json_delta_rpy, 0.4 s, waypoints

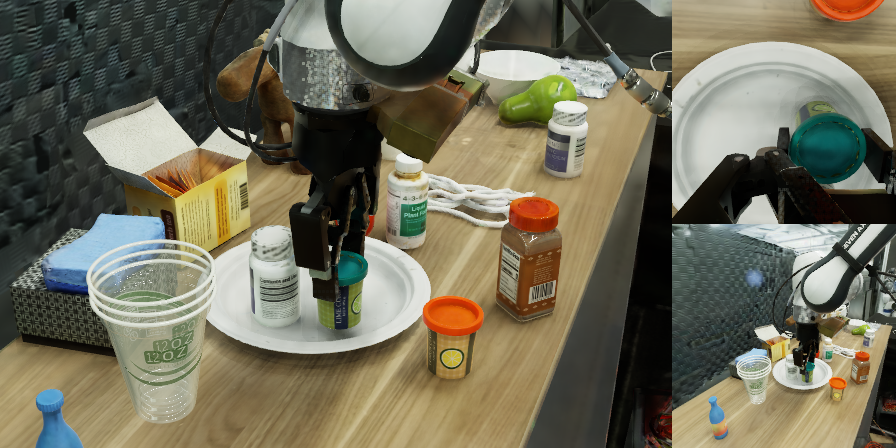R 575 42 62, -1 0 -100, -14 99 0, 50. Camera 197 679 504, 45 -76 -47, -86 -51 0

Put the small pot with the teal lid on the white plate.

{"arm": {"position": {"x": 11.9, "y": -0.1, "z": -20.4}, "rotation": {"roll": -0.1, "pitch": -0.9, "yaw": 0.0}, "grip": 0.83}}
